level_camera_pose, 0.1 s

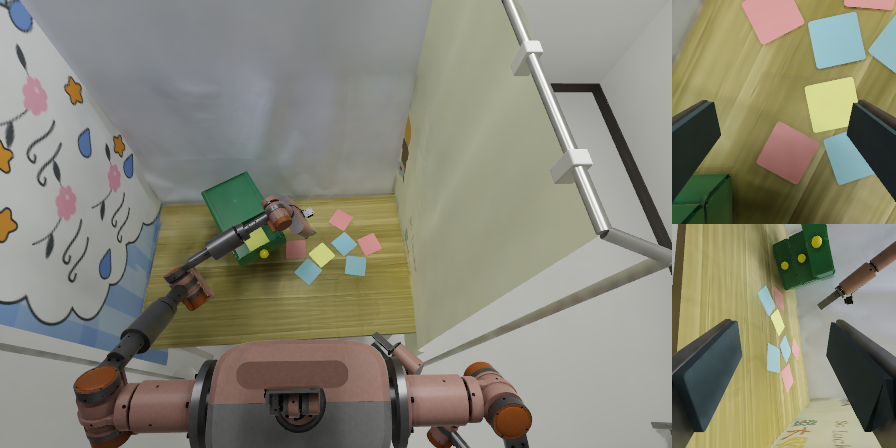R 148 1194 180, -65 28 71, 7 -90 43, 47. L -80 1215 595, 32 92 21, 51 2 -86, 74. Camera 1373, 2 90 44, 100 -2 0
R537798295435528571507410543047 L480804399532592521551502414074

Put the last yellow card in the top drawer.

R536798295435528570508410543047 L485814395536592514533502406068
